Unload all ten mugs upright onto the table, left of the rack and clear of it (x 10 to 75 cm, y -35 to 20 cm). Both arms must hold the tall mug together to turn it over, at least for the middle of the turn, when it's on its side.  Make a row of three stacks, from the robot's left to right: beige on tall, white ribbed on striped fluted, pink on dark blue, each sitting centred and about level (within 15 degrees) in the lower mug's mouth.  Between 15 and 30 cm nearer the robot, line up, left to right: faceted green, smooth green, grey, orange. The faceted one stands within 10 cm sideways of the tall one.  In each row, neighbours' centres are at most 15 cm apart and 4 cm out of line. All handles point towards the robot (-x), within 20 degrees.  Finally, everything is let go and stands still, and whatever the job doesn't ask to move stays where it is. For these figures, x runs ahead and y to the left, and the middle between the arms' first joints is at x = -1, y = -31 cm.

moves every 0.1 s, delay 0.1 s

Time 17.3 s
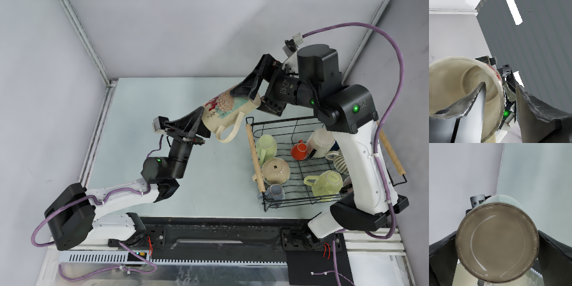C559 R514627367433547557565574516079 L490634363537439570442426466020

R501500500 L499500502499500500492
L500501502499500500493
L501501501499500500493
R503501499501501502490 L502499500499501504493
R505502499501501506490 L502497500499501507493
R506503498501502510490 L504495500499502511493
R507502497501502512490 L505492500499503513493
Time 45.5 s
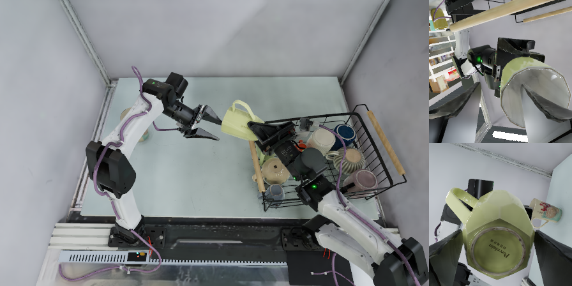C559 R525662369445487582518595527078 L502675365582551474541481589044

L509491495504498500500
L508491496504498500500
L507492495503498500500
L507492494503498499500
L505492494503499499500
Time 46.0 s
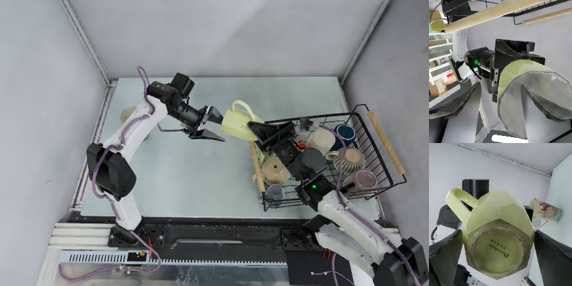C559 R525662369445487582518595527078 L506675364581553475540481590044

L502491496504499499500
L500490497504499499500
L499491498504499499500
L499490497504499498500
L499490497504499498500
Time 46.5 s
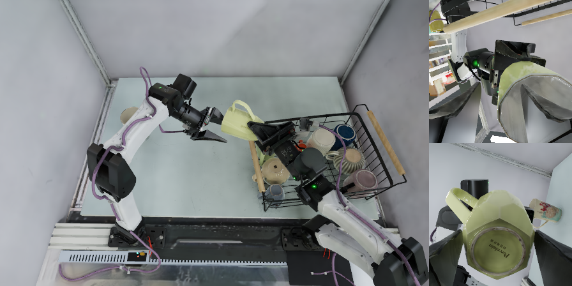C559 R525662369445487582518595527078 L507675363581553475540481590044

L499491497503499499500
L499494498
hold
L500502501
L500502501
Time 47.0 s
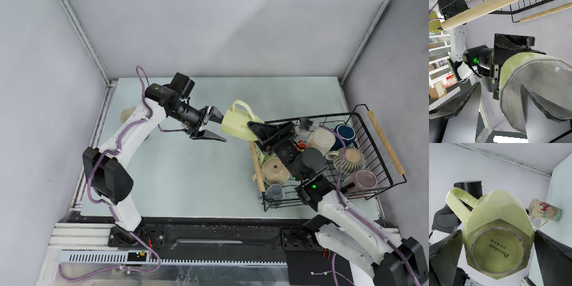C559 R525662369445487582518595527078 L507672362582553478539478590044

hold
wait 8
L501501500500500500460
L501501500500500500460
L500501500500500500468
L500501501501501500491
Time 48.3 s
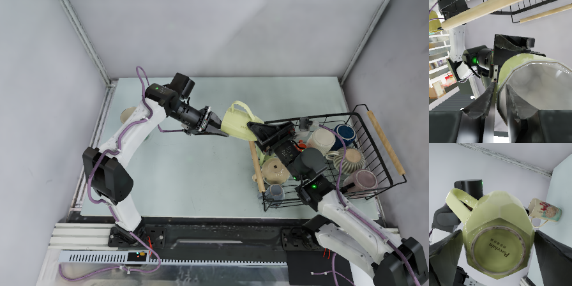C559 R525662369444487582518594528078 L507672362582553478538479590009

L500501501501501499491
L500501501501501499491
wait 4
R500500500499500501514
R500501500499500500507
R500501500500500500507 L500501500500500500491
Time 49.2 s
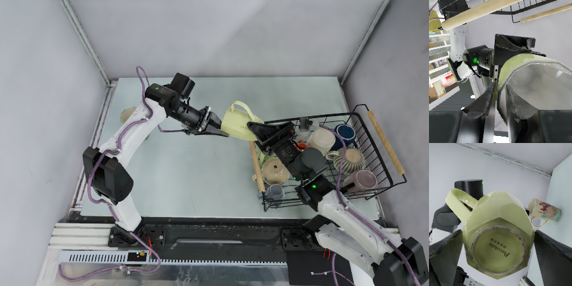C559 R525661369445486582518594528081 L507673362582553477539478589008

R498504499 L500498500499499500494
R509504494 L500498499498499500494
R521504490 L500497499498499500494
R533506483500498498500 L490499502499499501494
R541510480 L480502505501499502494
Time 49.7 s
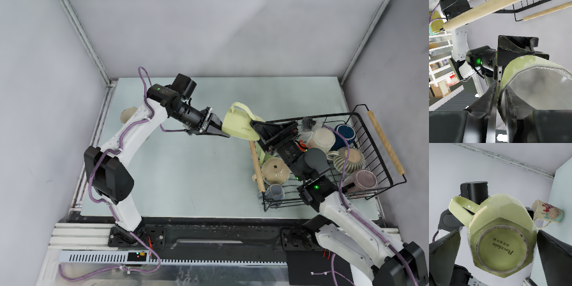C559 R528659368445484582517594529085 L508673361582551476541476588007

R537518481497499496500 L473504507502499504494
R532531485491499493500 L465509506507502506494
R528554495481501488500 L463507499512507504494
R523568506474501487500 L468501493514510502494
R523570511470504487500 L465500490517512501494
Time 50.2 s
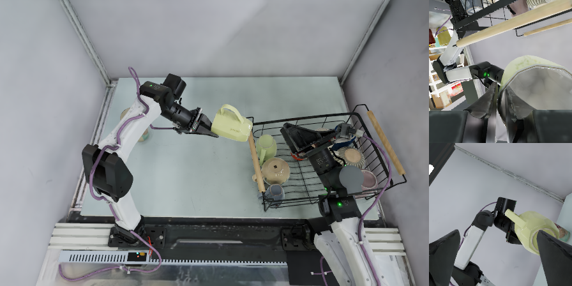C559 R548648359453471583518589542085 L497679365577560479542476587007

R523566514469506487500 L461502488520514502494
R516558513473505489500 L468498488516512501494
R519556515473507488500 L465498486518513502494
R521559519472509487500 L463496483520515502494
R520557519473509489500 L470492483516512501494
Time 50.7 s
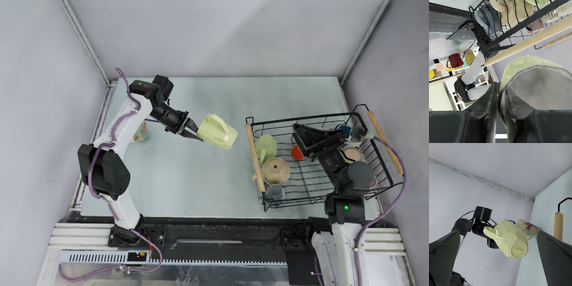C559 R557655361460488591530592525085 L485685367570569481555464575007

R523558520473511488500 L465493483517513502494
R527559520472512487500 L463495483519514503494
R525554517475511489500 L470494484515512501494
R529554518474513487500 L466495484516513503494
R530557517472514486500 L464496484517514504494
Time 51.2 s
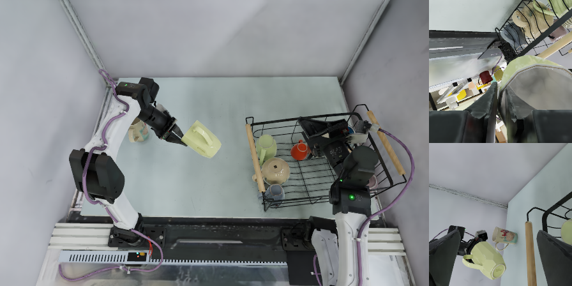C559 R564659367470504595541591509085 L473689367563576486566455560007

R526551512475512488500 L471495484513512502494
R530553513474513487500 L466496483514513504494
R533556511472514486500 L464497484516514504494
R528551507475512488500 L472495484512512503494
R532552508473513487500 L467497484514513504494
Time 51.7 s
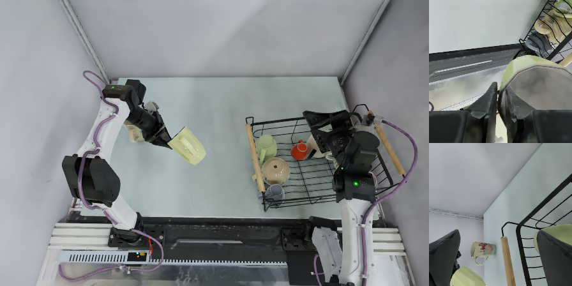C559 R573665375486522597551585488085 L460692367556583493578451539007

R535554506472513486500 L465497485516515505494
R529550503474511488500 L473496485512512504494
R532551503473512487500 L468497487514512505494
R535554501471513486500 L466499488516514506494
R540553502469514484500 L459502488519516508494
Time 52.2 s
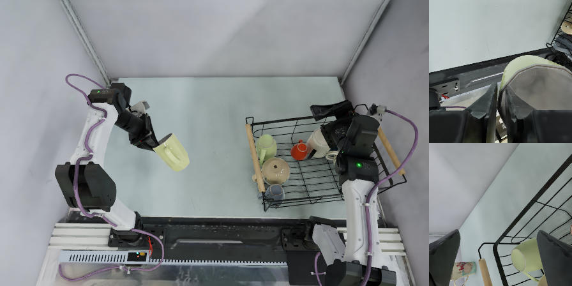C559 R583670382503537593556576468085 L448695366549587500586452520007

R543550502468515483500 L454503490521517510494
R544552500467515482500 L455502491522519511494
R545553497466516482500 L455503492522520511494
R546553494466516482500 L455504493522520512494
R546551492465515482500 L455504494522520512494
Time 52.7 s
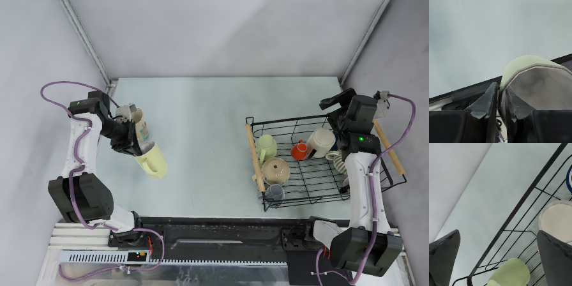C559 R597676390525552582559559444085 L430698365539591512592461493007

R546550490465515482500 L456504495522520513494
R546549489464515482500 L457504496522520513494
R544547486465515483500 L460504497521519513494
R541545482466514484500 L465503498520518513494
R535542478468512486500 L472501500518516511494
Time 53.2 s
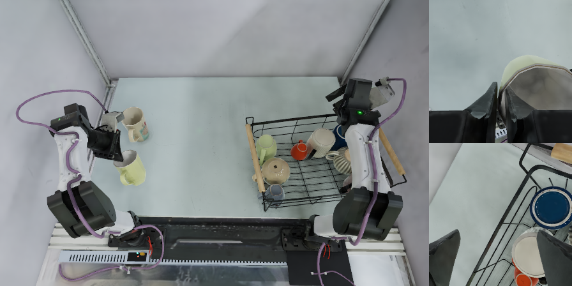C559 R611682397546560565555538426085 L415702363531592525593476471007

R530538474471510488500 L481501501515513508494
R525534473473508490500 L488502502512510506494
R521533472474507492500 L493502503510508503494
R518532473475506493500 L496500503509506502494
R516532473475505494500 L496498503509505501494
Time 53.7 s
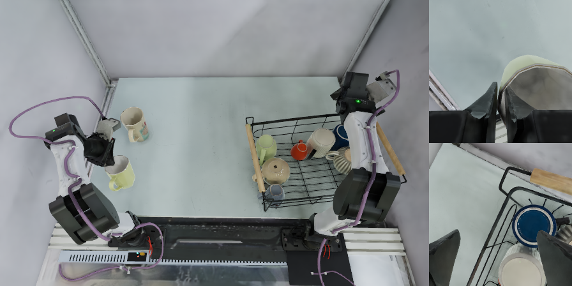C559 R620685399560562551549522416085 L406707362525591533589491456007

R515533472475504495500 L497497502509504501494
R514532472475504495500 L498497502508504501494
R514532472476504496500 L498496502508503501494
R511531471476503496500 L500494502507503500494
R509530470477503497500 L501493502507502499494
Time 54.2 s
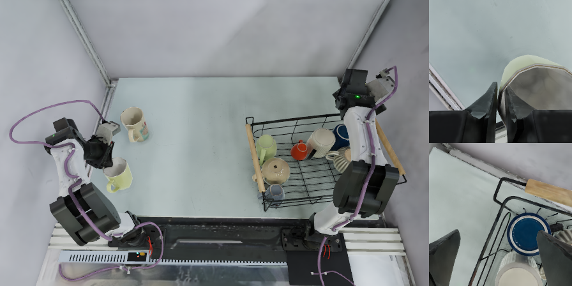C559 R624687400565561545546516413085 L403710363524590536587497451007

R507529469478502498500 L502491502506501499494
R506528470479501498500 L504490502505501498494
R505528470479501498500 L504490501505500498494
R505528470479501499500 L504490501505500498494
R504528472480501499500 L504491500504500498494
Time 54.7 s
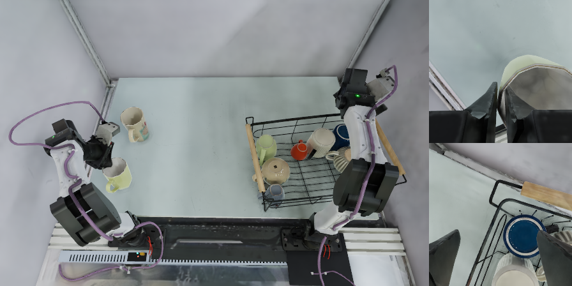C559 R625687399566562542545512412085 L403710363524589538586498450007

R502525476483501500500 L503493500
R499520480487500501500 L503497500
R497515484491500501500
R497511489494500502500
R498505494497500501500
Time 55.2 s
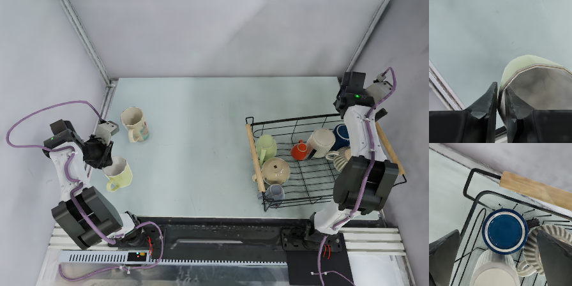C559 R626694394567566533545499411085 L404708363525588541586499449007

R499500498
R499498501
R499498501
R499498502 L498499501
R499498501 L498499502
R500498501 L498499502
R500498502 L498499501
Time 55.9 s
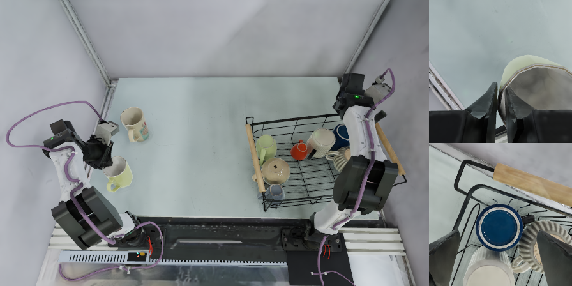C559 R626695392567568531545496411085 L404708363526588541586498449007

R500497502
R500497502
R500497502
R500497502
R500497502
R500497502
R499497501
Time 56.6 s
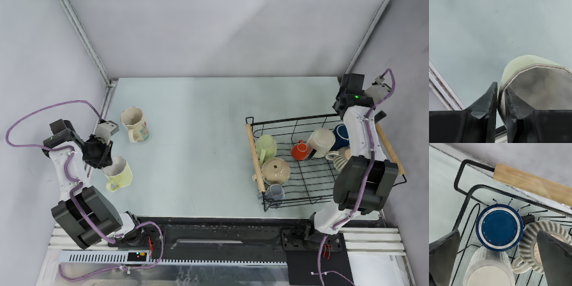C559 R626695392567568531545497411085 L404708363526588541586498450007

R499498501
R499498501
R499498501
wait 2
R500512500 L501506501
R500525500 L501511503501500499494
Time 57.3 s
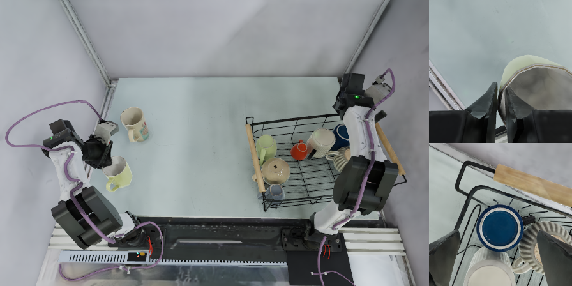C559 R626695392567567531545497411085 L403708363525588541586498450007

R500536500 L502516503502500498494
R500539501 L502521503502500497494
R501525504 L503519502502500497494
R501522506 L503518503502500497494
R501520507 L503516504502501498494
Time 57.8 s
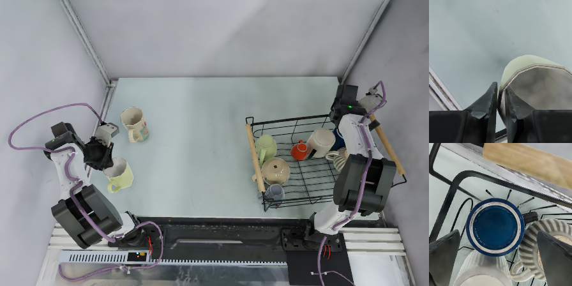C559 R625706391567568531545496411085 L403711364526587541587498450007

R500523505 L504516503502501498494
R500523503 L504516502
R500522503 L504515501
R500523503 L504514501
R500523502 L504513501
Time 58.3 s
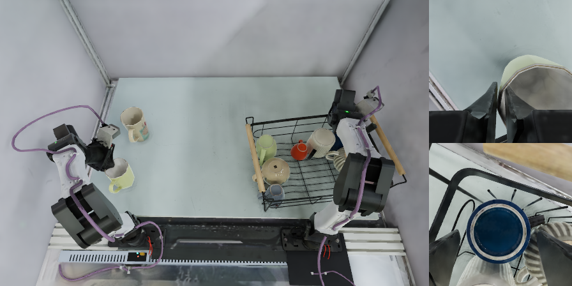C559 R625709392567566533545499411085 L403714364526587542587498450007

R500520502 L504512500
R499521501 L504512500
R499521501497500501500 L504512500
R499524500497500501500 L504513500
R499522500497500501500 L504512500
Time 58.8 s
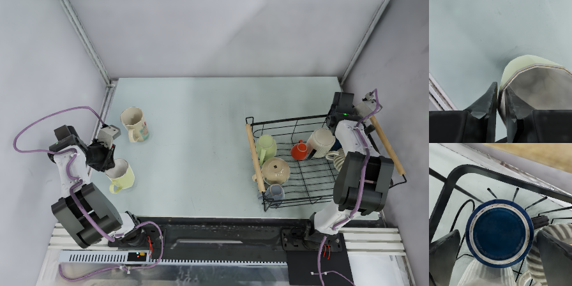C559 R626712392567566534545500411085 L403715364526587543587499450007

R499519500497500501500 L504511499
R499516501497500501500 L505510499
R499514501497500501500 L505509499
R499515500496500501500 L505509499
R499515500496500501500 L505509499
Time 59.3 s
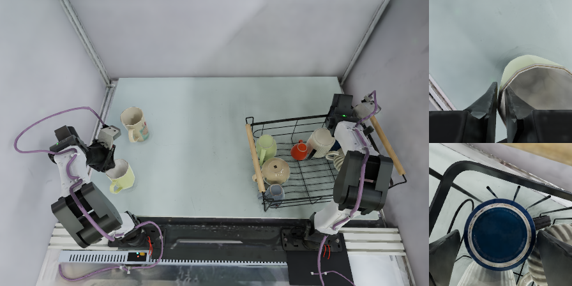C559 R626714392567566534545500411085 L403716365526586543587499450007

R499513499497500501500 L504507499
R499508499 L503504500
R499504499
R498504499
R498503499
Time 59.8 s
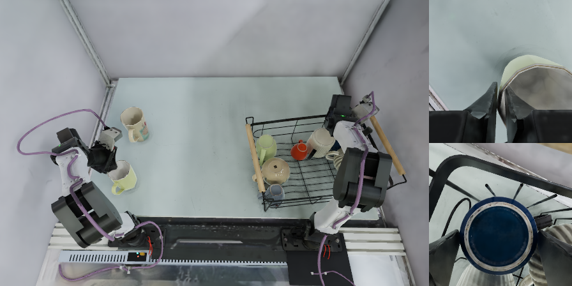C559 R626717392567566532544498410085 L404718364528586543586497450007

R498503499
R499503499
R499503499
R499503499499500501481 L500500499500500500526
R499503499499500501481 L500500500500500500526
R499503499499500501482 L500501500500500500522
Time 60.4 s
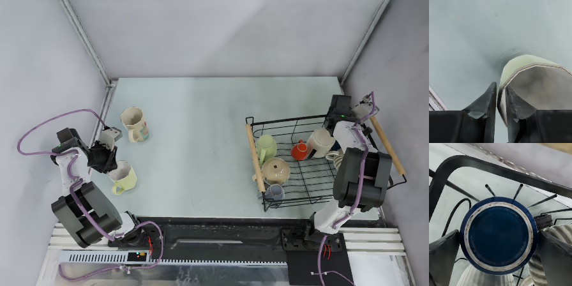C559 R626717393568566532544498410085 L404718365529585544586497449019

R499503499 L498502499
R498503499 L498494499
R498503499 L498486499
R500488500500500500490 L498475499
R501473502501501500490 L497464499
R502458502502501499490 L509461500501500500500
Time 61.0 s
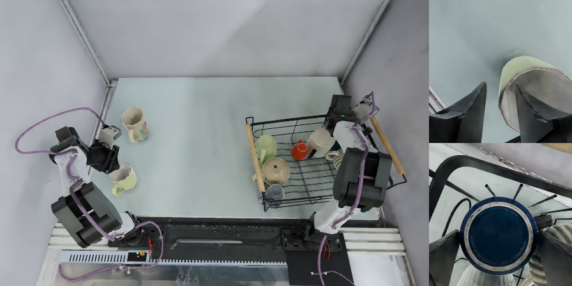C559 R626717392567567532544498410085 L404714365529585544586497449032

R502445504503500498490 L522464498503500497500
R504434506506500497490 L537470497504500494500
R506427507507501496490 L545473498506500491500
R506436506508501495490 L534481500504499492500
R504435504509500495490 L535485500504499491500
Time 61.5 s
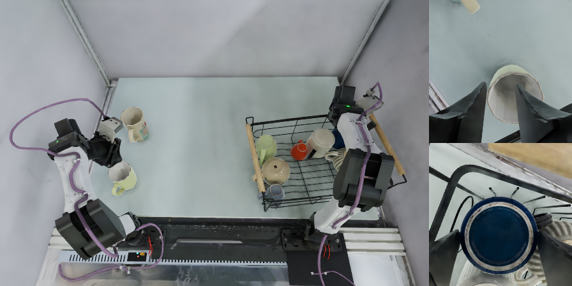C559 R625708392565570529544495410084 L413702366531580551585500448032

R502435501508500495490 L537489500504498489500
R503439501509500495490 L531493501503499491500
R499431503511499497490 L533488502506499491500
R493432502511498499490 L534486504508499490500
R494437501510498499490 L528491504506499492500
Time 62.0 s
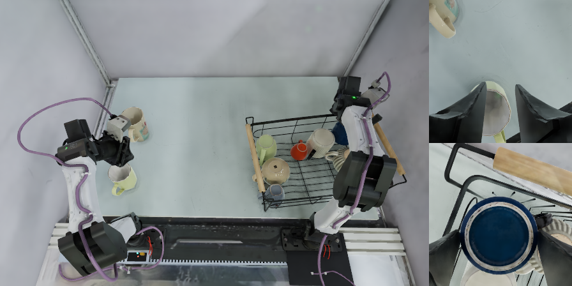C559 R624700392564572528545495411084 L425697365539573556585495447032

R488437503512496502490 L532487504508500491500
R483442502511494505490 L533484506509499490500
R485447502510495503490 L527488506507499492500
R480447504512493506490 L531484505508500490500
R477451505512492509490 L531482507509499489500
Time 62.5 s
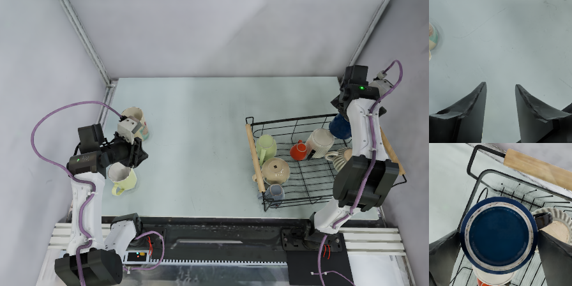C559 R620691392557576531548501412084 L438692364548563561582491444032

R470452505513489514490 L537481506510500487500
R465451507515487516490 L541478505512501486500
R460455504516485518490 L537475506513499486500
R456458501517484519490 L534475508513497486500
R452455497518484520490 L530475509512496486500
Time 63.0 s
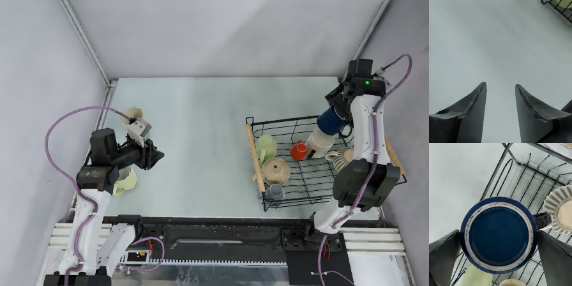C559 R608687394535585539555515418084 L454685361562547563576485436032

R449451495520484520490 L528474510512495486500
R460453495518487514490 L517479513510494489500
R458458494516487513490 L515479513510494489500
R454463494514486514490 L515478512510494489500
R456466494513487513490 L515479510510494490500
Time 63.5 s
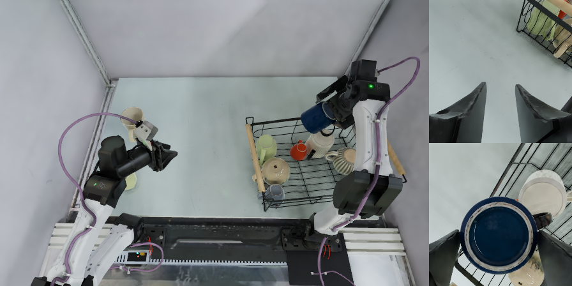C559 R593683392510586549559535427084 L465679359570531564571481432032

R452464491513486514490 L518478508510495489500
R451460489514486514490 L515477509511494488500
R451458488514487514490 L514477509510494488500
R449456485514486515490 L515476508511494488500
R449456484513486516490 L515474508511494487500
